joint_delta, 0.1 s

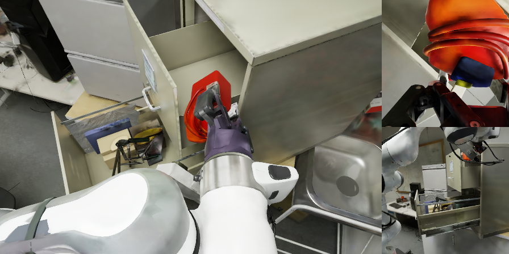R joints -73 2 8 -72 78 91 -24, 484 -376 724, 92 35 -19, -10 66 74, 62. Camera 156 -453 1107, 51 22 -83, 39 -92 -1

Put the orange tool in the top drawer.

R510541509556490494529461
